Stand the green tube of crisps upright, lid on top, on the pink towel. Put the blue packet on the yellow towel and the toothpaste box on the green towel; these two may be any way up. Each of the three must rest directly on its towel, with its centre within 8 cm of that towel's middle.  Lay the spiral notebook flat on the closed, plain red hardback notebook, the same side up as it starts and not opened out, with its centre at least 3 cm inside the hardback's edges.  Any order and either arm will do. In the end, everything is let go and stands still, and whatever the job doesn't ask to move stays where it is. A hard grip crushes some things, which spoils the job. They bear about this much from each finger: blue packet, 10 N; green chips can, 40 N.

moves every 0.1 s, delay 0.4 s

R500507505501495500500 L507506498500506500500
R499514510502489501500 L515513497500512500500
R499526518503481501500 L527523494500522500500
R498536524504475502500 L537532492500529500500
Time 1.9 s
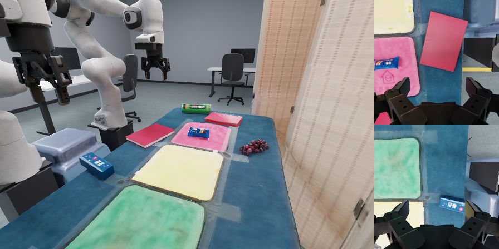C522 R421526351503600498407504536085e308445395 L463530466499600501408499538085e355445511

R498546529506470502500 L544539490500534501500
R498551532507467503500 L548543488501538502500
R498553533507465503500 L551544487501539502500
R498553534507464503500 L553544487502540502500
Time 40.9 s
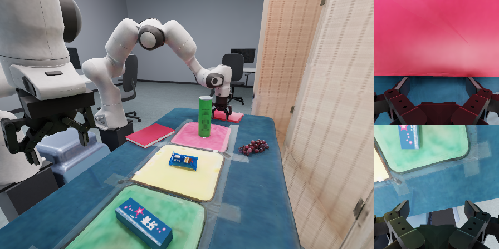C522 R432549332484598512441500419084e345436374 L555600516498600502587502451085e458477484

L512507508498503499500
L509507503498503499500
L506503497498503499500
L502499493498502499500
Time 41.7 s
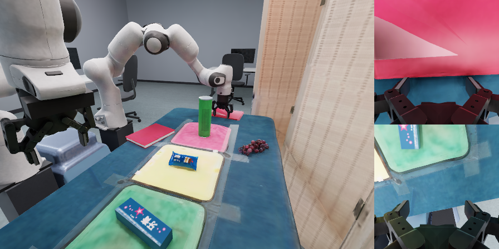C522 R432549332484598512441500419084e345436374 L559601526499600502586502448085e461480490

L491452520476507474475
L487465537475507472475
L484481551476507471478
L485493558477507471487
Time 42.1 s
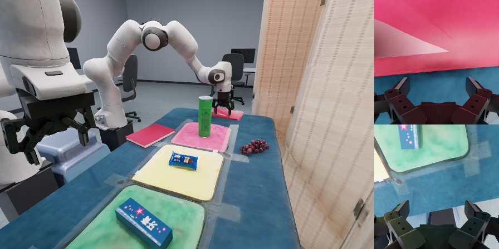C522 R432549332484598512441500419084e345436374 L561594524506600496584493446085e459476492

L488499559479507471500
L492499557478507471500
L497499557478507470500
L503499559478506470500
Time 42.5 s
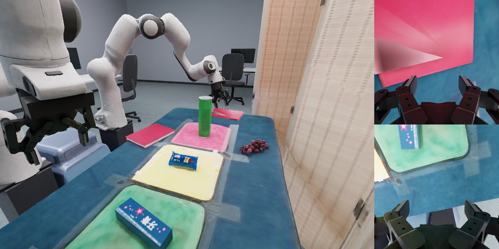C522 R432549332484598512441500419084e345436374 L559584536530591470574458447062e452466507

L507501561479506470500
L510503562479505470500
L512505555482504473500
L514506550484503475500
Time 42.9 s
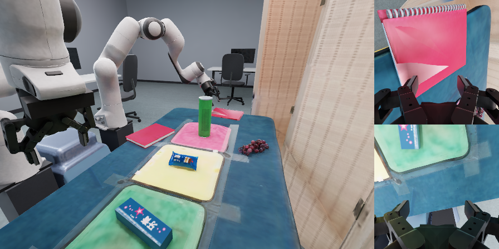C522 R432549332484598512441500419084e345436374 L553583554548571449556430456060e448469526

L515505540487502479500
L516503532489502481500
L516502522493501486500
L515501514496499489500
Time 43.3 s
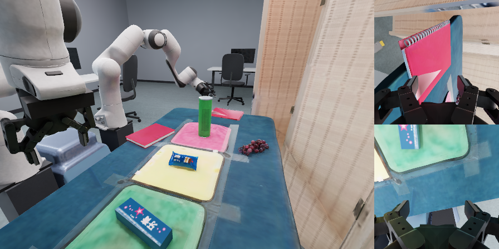C522 R432549332484598512441500419084e345436374 L550582571559546433535411471060e445481544

L514499509498498492500
L512498505499498493500
L510497505499498494500
L508498505499498495500
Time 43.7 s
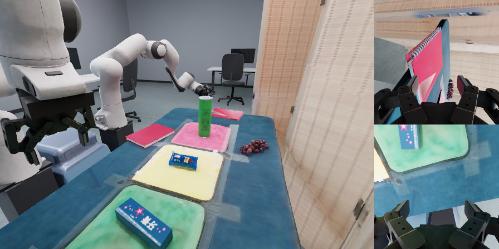C522 R432549332484598512441500419084e345436374 L551583579562531428523405479060e444494554

L505500505499498496500
L503501503500499497500
L501501502
hold
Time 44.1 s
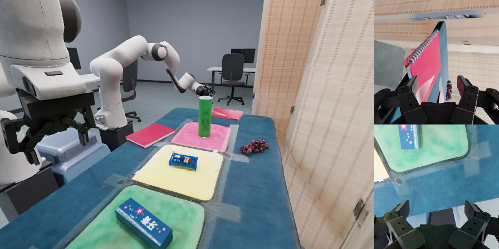C522 R432549332484598512441500419084e345436374 L553583580563528428520404480060e444497554

hold
hold
hold
hold
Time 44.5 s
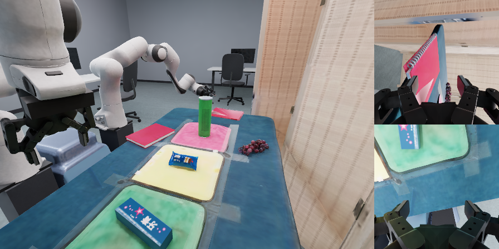C522 R432549332484598512441500419084e345436374 L554583581565526428518403481060e444499555

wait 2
L498511498499500499500
L497522497497500498500
L496537495495500497500
L496549495494500495500
L503546490495500495500
L511538486496500495500
L517522484497500496500
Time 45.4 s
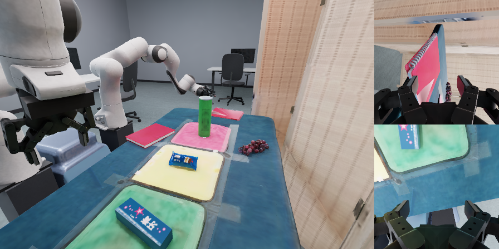C522 R432549332484598512441500419084e345436374 L554585580565525428517403481060e444501556

L521509484
L519503488
L517502490
L514503493
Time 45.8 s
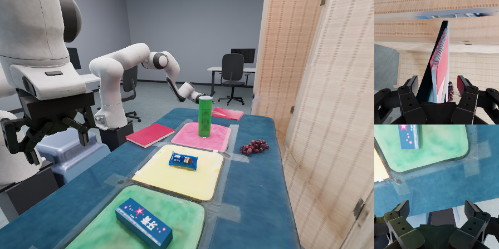C522 R432549332484598512441500419084e345436374 L553598576565519427513402487060e445511557

L512505494
L509507497502498502500
L507507499502498502500
L506507500502498502460
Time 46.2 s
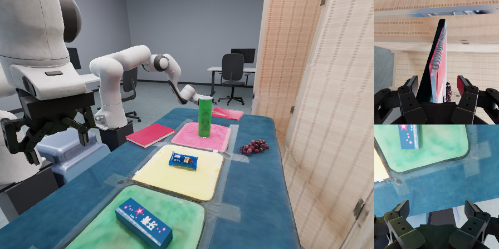C522 R432549332484598512441500419084e345436374 L557599572565515426510401489060e446515556

L505507500502499502460
L504506500502499502460
L504505499501499502460
L503504499501499501460
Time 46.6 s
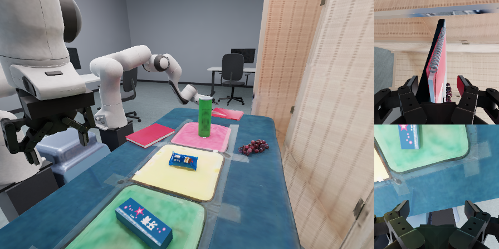C522 R432549332484598512441500419084e345436374 L559599571565515426510401488059e447515555

L501502500500500501469
L500501500500500501478
L499501501500500501486
L498504501501500502487
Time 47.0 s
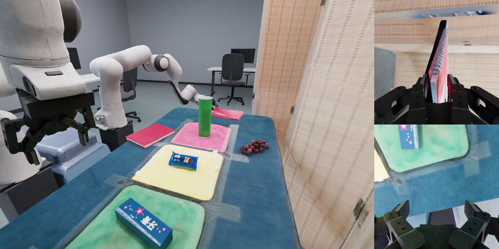C522 R432549332484598512441500419084e345436374 L560600571566517427511401487026e447515555

L498504501501500501487
L498504501501500501487
L498504501
L498504501
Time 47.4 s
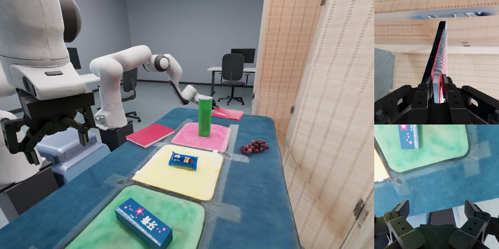C522 R432549332484598512441500419084e345436374 L561599571566516427511401488013e447514555

L498504501
L498503501
L498494501
L498485501
L498472501
L498459501
L497450499
L497444495
L496447492
L494453491
L493464489497502500490
L494472488497502500490
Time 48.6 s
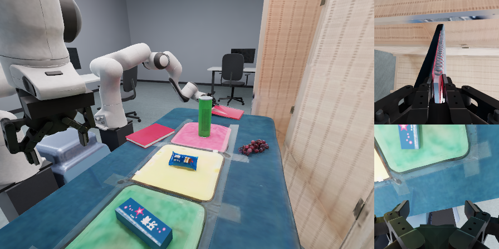C522 R432549332484598512441500419084e345436374 L561593573567518428512402486012e447510555

L495477488496502499490
L496480488496502499490
L497480489496502498490
L498479490496502498490
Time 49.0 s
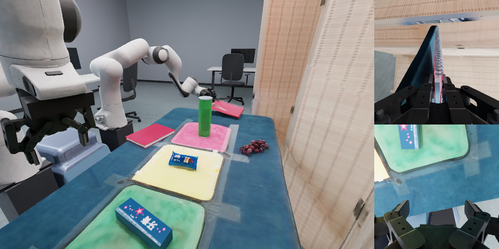C522 R432549332484598512441500419084e345436374 L561585574567521429513402484010e446502554

L498479491497502498490
L499482493497501498490
L499488495
L499495498
